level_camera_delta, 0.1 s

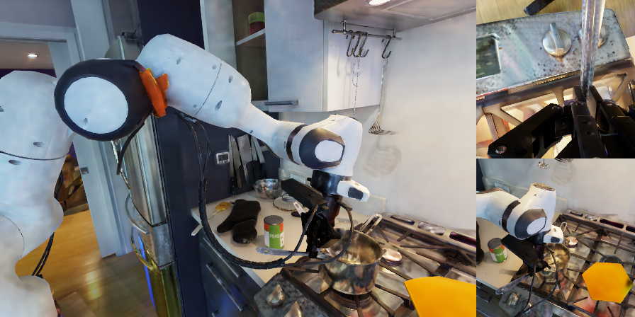R 162 389 525, -25 97 -7, -29 0 96, 10. Camera 555, -2 24 97, 100 7 0

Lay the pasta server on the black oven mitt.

R498499499499500501490
